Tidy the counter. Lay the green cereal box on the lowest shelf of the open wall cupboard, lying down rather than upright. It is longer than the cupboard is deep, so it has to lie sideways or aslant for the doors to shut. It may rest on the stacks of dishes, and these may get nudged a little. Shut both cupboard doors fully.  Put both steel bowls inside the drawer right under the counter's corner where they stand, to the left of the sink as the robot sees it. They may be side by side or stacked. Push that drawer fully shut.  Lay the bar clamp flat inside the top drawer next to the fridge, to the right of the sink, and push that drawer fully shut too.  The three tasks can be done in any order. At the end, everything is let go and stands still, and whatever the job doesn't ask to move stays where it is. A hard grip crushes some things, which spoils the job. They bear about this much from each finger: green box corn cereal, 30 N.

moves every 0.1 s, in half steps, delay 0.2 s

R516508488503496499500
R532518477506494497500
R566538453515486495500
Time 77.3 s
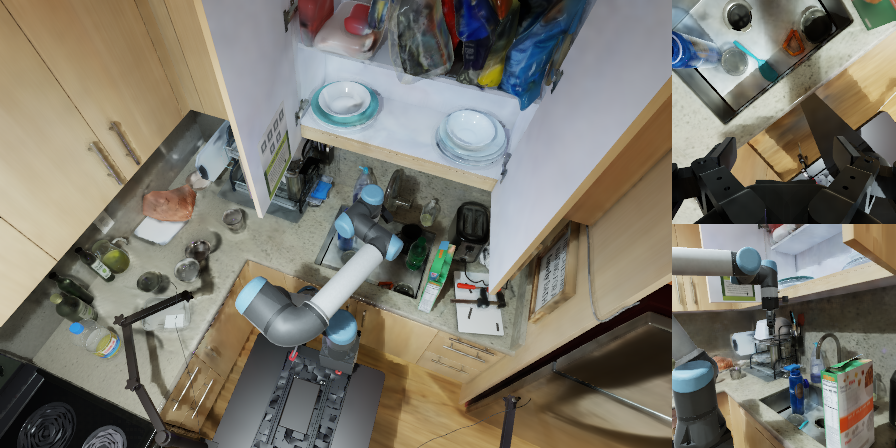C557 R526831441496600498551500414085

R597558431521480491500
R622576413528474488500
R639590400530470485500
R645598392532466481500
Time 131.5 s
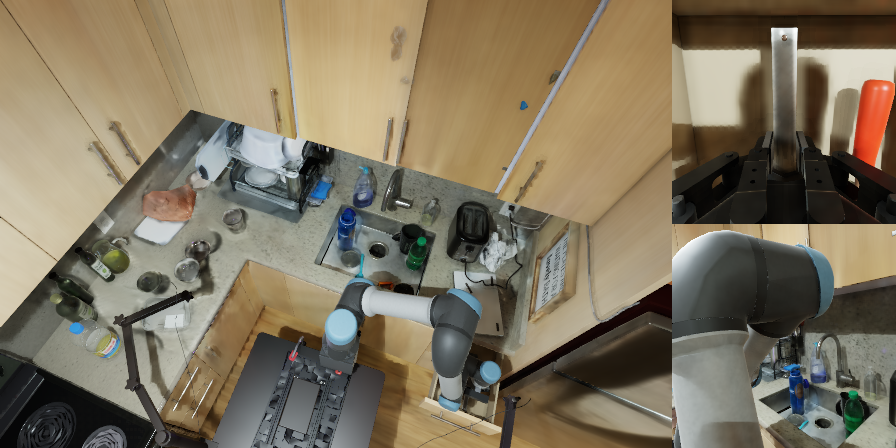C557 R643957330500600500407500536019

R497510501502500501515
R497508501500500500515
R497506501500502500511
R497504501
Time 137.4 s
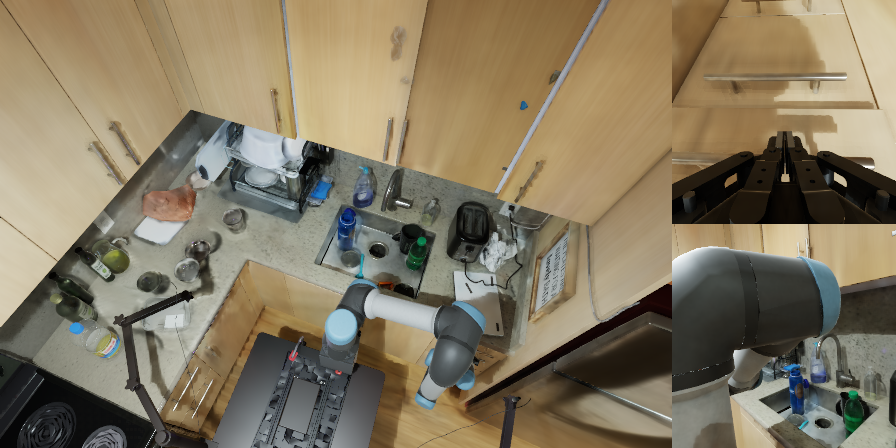C557 R645952369531575558409505541001

R503500506
R502500504
hold
hold
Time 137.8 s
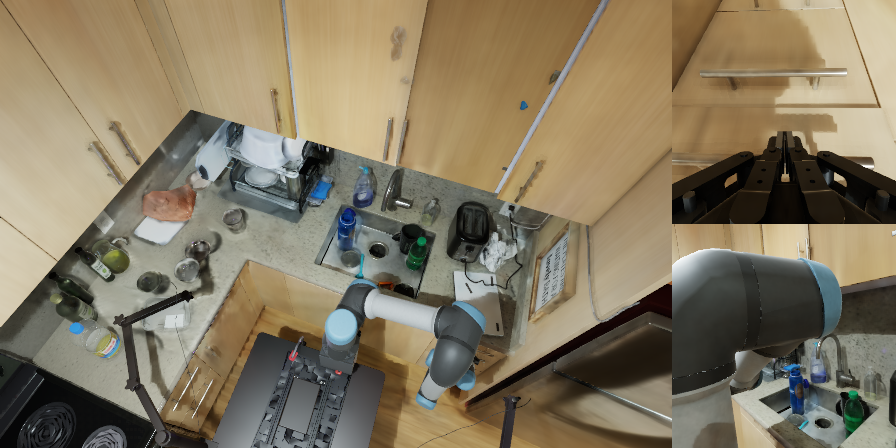C557 R645952370530574560409504541001

R502500501
R501500503
R502500504
R501498505
R503498506
R503498506
R500500500
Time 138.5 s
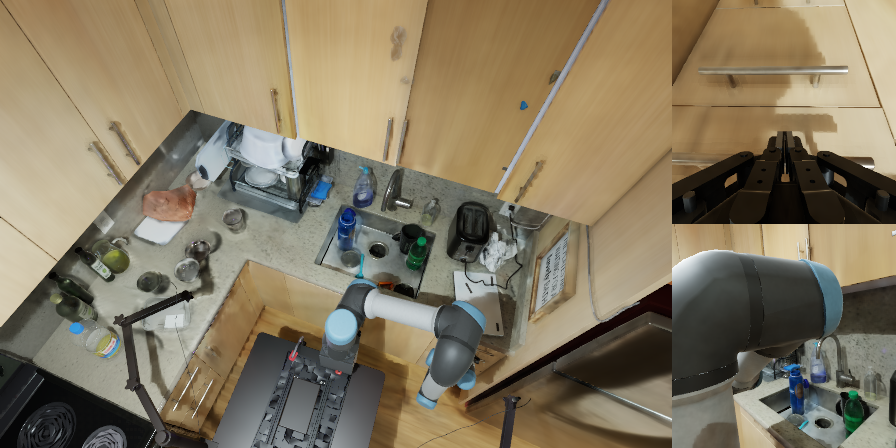C557 R646952371530574560409505540001

R500500500
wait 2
R487494479503504499499
R473488459506508497499
R453448445521528487499
R438408439536546477499
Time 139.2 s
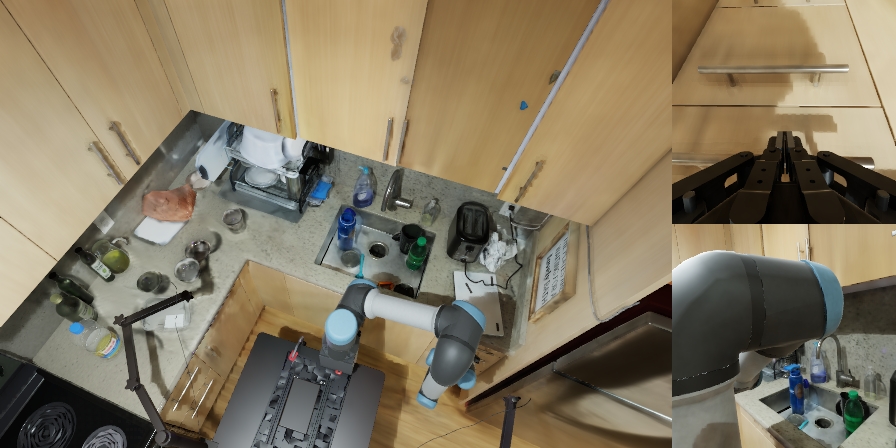C557 R646952371530574560409505540001

R437356461550558469499
R437316485561564462499
R443292518564558461499
R444278544567550460499
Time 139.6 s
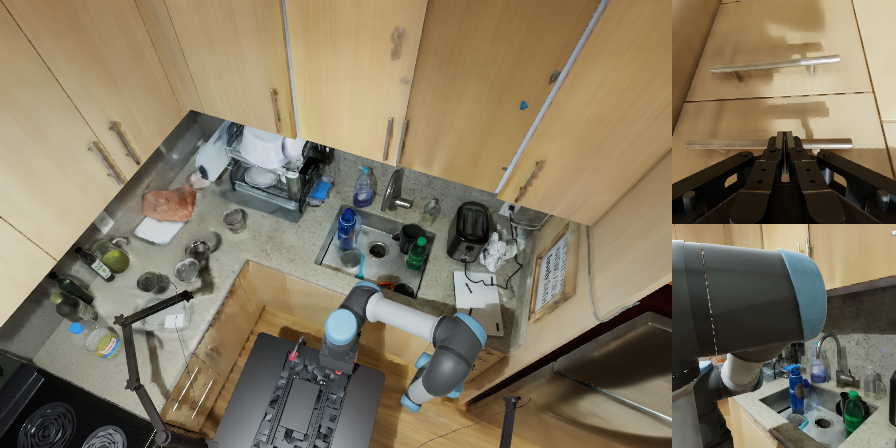C557 R639944365545563563416505555001

R443278571563534463499
R438282591562520464499
R429298616557504469499
R421312632554492471499
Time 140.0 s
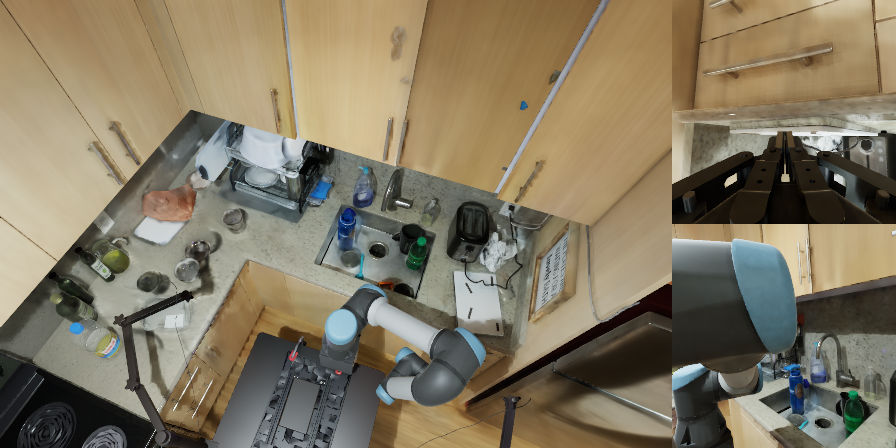C557 R633919369568536564431501572001

R409334650548480477522
R399354663543470481522
R383380675538462487522
R374400682533456491522
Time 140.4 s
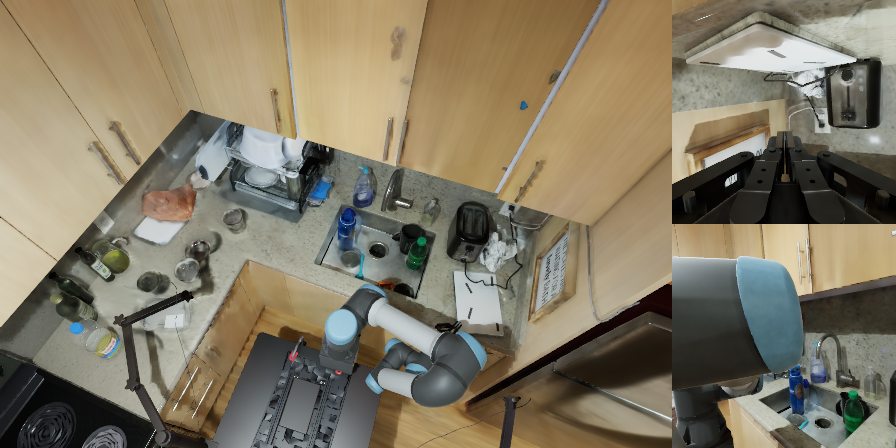C557 R625896384570511570430493571001

R362422683528450495511
R353440683523446500500
R342460681517444503500
R331478680512442507500
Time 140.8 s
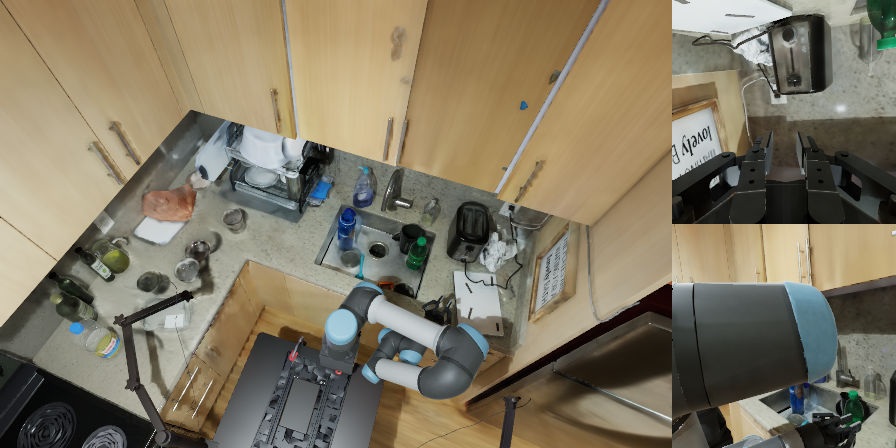C557 R611883405557497582418488557023

R324494673508442509500
R321504667505442512500
R314512658501442514500
R311518652498444515500
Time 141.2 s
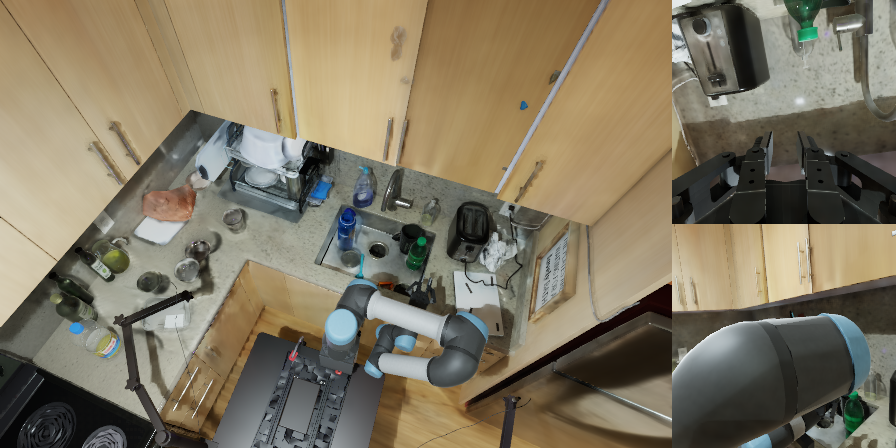C557 R592879427536492593408483535023

R307522643494446518500
R302524635493448519500
R297524628492450521500
R294522621490452522500
